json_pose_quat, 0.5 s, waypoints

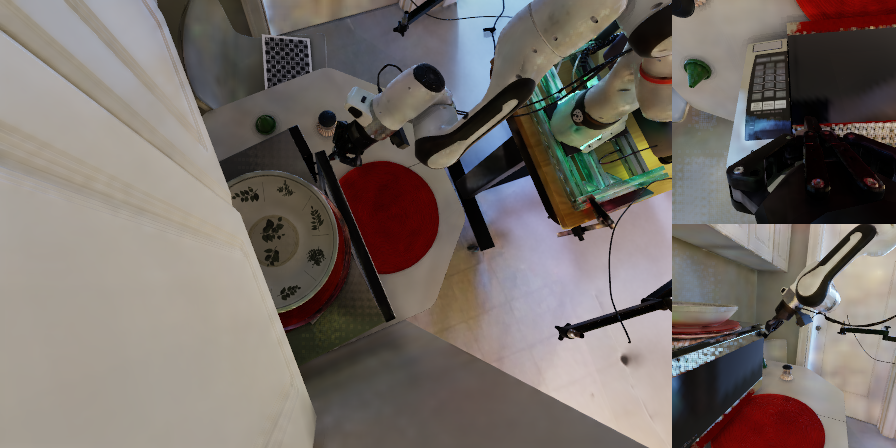R 735 -119 276, 59 -2 -80, 3 100 0, 0. Camera 842 193 1249, -5 -14 -99, -94 35 0
{"arm": {"position": [0.735, -0.119, 0.276], "rotation": [0.313, 0.016, 0.950, -0.004], "gripper": 0.000}}

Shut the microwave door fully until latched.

{"arm": {"position": [0.765, -0.112, 0.275], "rotation": [0.306, 0.002, 0.952, -0.003]}}
